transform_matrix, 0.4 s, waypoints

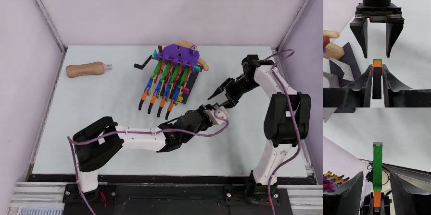R 343 -179 127, 3 61 -79, -67 -58 -47, 43. L 287 -146 166, 70 -69 -19, -68 -58 -45, 14. Camera -174 18 958, 51 2 -86, 2 -100 -1
right matrix: 0.743 -0.669 0.027 0.343 -0.541 -0.576 0.613 -0.179 -0.394 -0.470 -0.790 0.127; gripper: 0.043
left matrix: -0.202 -0.683 0.702 0.287 -0.445 -0.575 -0.687 -0.146 0.873 -0.451 -0.187 0.166; gripper: 0.014

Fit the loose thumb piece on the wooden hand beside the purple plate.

right matrix: 0.729 -0.684 0.019 0.342 -0.551 -0.570 0.609 -0.155 -0.406 -0.455 -0.793 0.095; gripper: 0.044
left gripper: 0.000
